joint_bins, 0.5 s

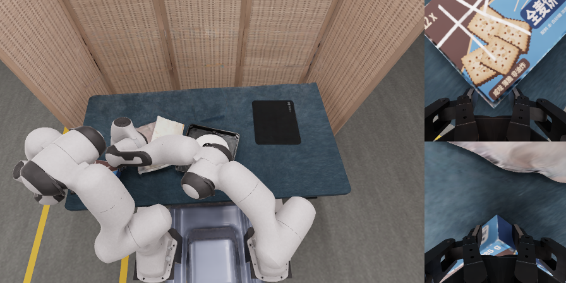R joints 49 65 15 -60 10 132 61, 371 472 37, -21 32 -92, -84 -54 1, 43. L joints 28 25 29 -131 -42 139 104, 275 649 33, 15 -23 -96, -84 -55 0, 43. Camera -126 -23 1209, 47 1 -88, -1 -100 -2

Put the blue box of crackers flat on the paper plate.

127 110 128 121 128 118 133 129 118 102 142 122 154 116 107 128
